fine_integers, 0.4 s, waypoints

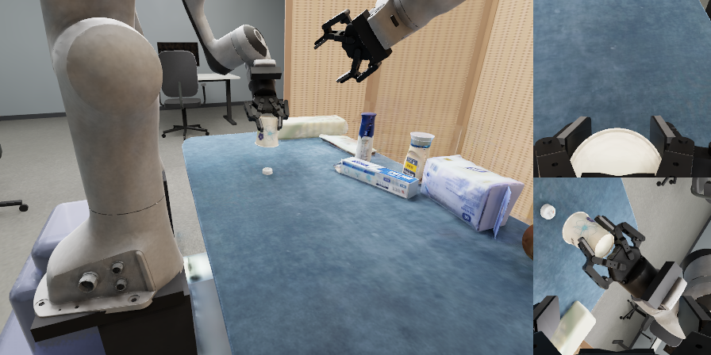R 456 -72 340, -32 80 -51, -55 29 79, 85. L 377 100 159, -12 -74 -66, -99 16 0, 46. Camera 48 -731 375, 33 86 -39, 93 -36 0
45557,-7203,34023,-10505,25092,15442,8461,37702,9986,15883,15581,-18307,6992,4588

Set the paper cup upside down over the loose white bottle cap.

45650,-7248,34447,-10475,25317,14864,8478,37286,10087,15390,15635,-18473,6763,4600
